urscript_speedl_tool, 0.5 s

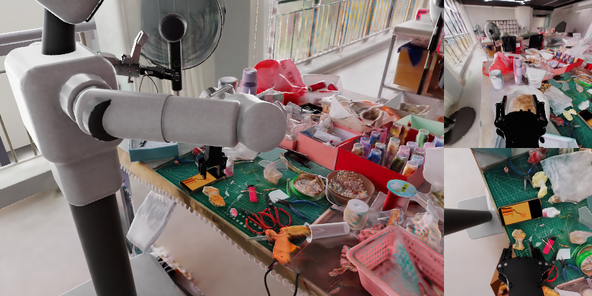R -35 619 878, -8 98 17, 91 0 41, 43. L -197 449 1326, 90 26 35, 36 2 -93, 70. Camera 713, 0 51 86, 100 0 0

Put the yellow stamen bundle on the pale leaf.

speedl(in_tool([0.143, -0.012, 0.001, 0.02, -0.09, -0.07]), a=5) # right
rq_move(94) # right
speedl(in_tool([0.000, 0.000, 0.000, 0.00, 0.00, 0.00]), a=5) # left
rq_move(0) # left
